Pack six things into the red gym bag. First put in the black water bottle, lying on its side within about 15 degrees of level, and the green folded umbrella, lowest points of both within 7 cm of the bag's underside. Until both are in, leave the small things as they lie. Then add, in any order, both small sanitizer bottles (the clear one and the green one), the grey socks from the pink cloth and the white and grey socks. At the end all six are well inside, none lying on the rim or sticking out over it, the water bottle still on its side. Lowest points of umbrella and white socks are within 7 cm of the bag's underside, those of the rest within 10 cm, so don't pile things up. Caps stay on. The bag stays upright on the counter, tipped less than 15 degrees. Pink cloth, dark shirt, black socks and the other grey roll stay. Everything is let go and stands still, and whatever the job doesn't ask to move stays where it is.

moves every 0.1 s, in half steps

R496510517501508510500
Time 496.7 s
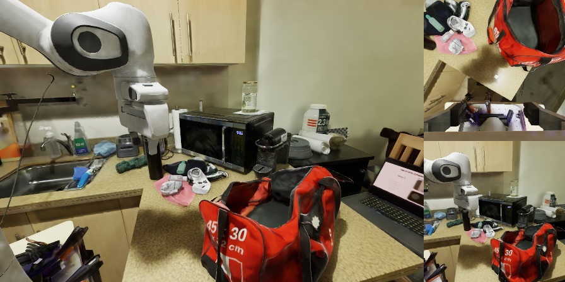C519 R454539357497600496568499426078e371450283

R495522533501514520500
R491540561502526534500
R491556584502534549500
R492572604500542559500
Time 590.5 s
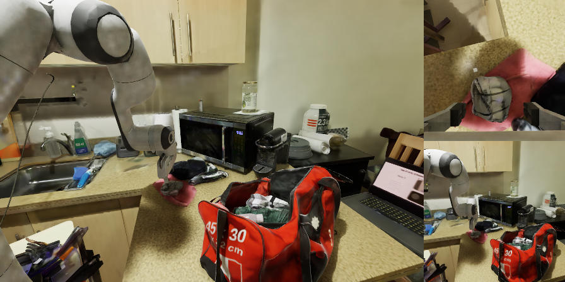C519 R446606437500600501503499600078e433474355

R499496494
R499498494
R498500492
R497500493
R499500494
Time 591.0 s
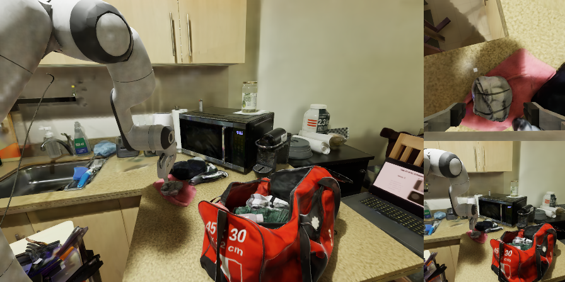C519 R446605437500600501503499600078e432474354

hold
hold
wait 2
R489518498500494500500
R482534495500490500500
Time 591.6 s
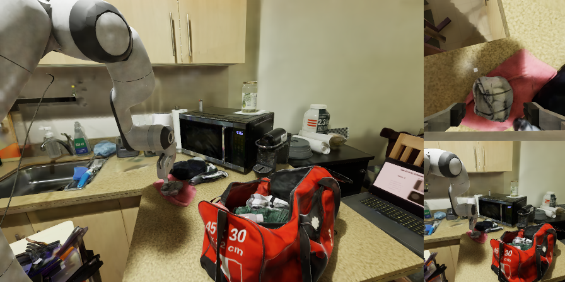C519 R446606436500600500502500600078e432474354

R479554496500490500500
R478568500502492501500
R486578507
R494584513
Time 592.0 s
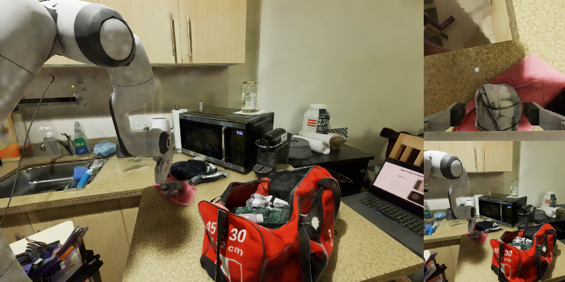C519 R443610434499600499497501600078e433476356

R502582516
R506578520
R508560524
R509544527
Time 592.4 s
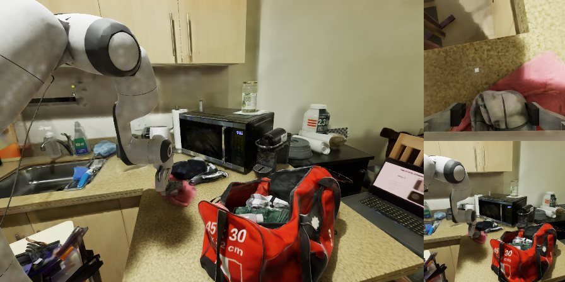C519 R442618432498600499496501600078e434480359

R507532526502504497500
R508526524503504495500
R507526522503504495500
R507526522502504497500
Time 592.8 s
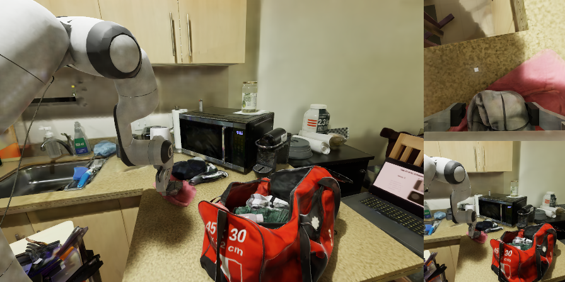C519 R443619433499600499496501600078e434482360

R505524518
R503520514
R502512508
R502504504
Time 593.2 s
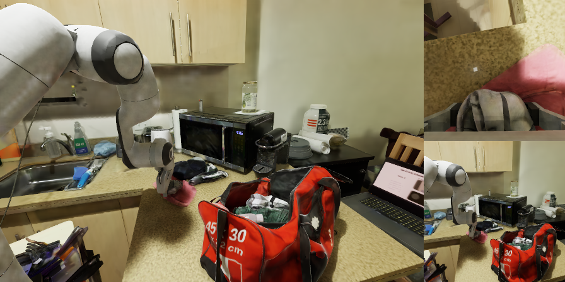C519 R443622436500600500497500600078e434485362

R501498498500500500495
R500496496500500500495
R500496496500500500495
R499496494500500500495
